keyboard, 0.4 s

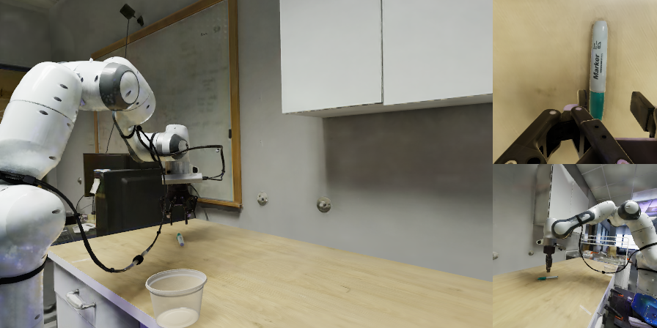R -249 254 1202, 0 100 -1, -97 0 -25, 49. Camera 327, 0 4 100, 100 2 0

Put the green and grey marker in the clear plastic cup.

> d1 f33 s1 x5
